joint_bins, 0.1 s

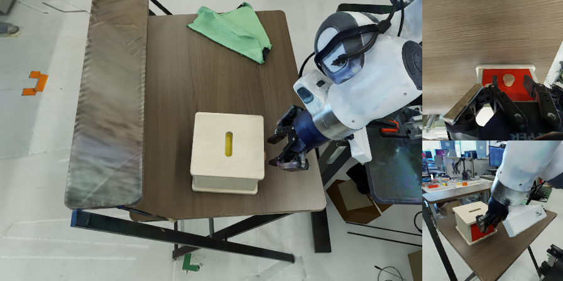R joints 38 37 -21 -120 -89 183 112, 545 234 79, 43 0 -90, -3 100 -1, 50. Camera 661 558 755, 3 -45 -89, -100 -8 0

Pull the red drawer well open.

128 130 128 130 124 129 132 146
